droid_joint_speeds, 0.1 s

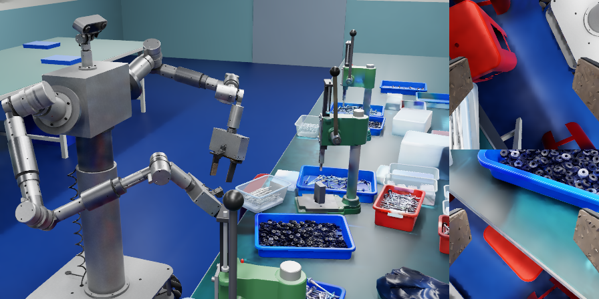R joints 121 -74 -91 -92 53 71 -13, 655 -241 94, 53 46 -71, 65 -76 -1, 78. L joints 12 81 -33 -75 -90 80 47, 535 34 102, -14 -27 -95, -89 46 0, 78. Torso joints 142. Base. Camera 1170 -1661 863, -32 88 -34, 94 34 0

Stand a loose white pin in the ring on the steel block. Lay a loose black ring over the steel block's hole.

[0.00, 0.00, 0.00, 0.00, 0.00, 0.00, 0.00, 0.00, 0.00, 0.00, 0.00, 0.00, 0.00, 0.00, 0.00, 0.00, 0.000, 0.048, 0.007, 0.02]
